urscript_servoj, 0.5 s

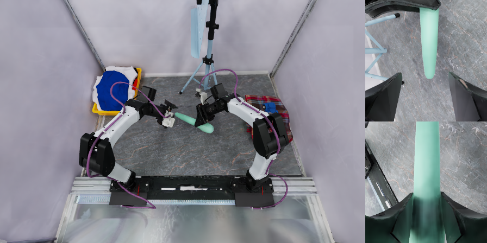R joints 24 103 75 -36 -44 -4, 297 -43 124, 0 76 -65, 63 -50 -59, 39. L joints -21 86 67 -38 46 96, 314 78 184, 8 -81 -58, -72 36 -59, 68. Camera -168 1 957, 49 4 -87, 1 -100 -4
servoj([0.4187, 1.7973, 1.3090, -0.6307, -0.7629, -0.0752]) # right
rq_move(137) # right
servoj([-0.3684, 1.5066, 1.1712, -0.6641, 0.8011, 1.6727]) # left
rq_move(49) # left

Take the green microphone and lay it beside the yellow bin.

servoj([0.4259, 1.7867, 1.3358, -0.6075, -0.8412, -0.0980]) # right
rq_move(255) # right
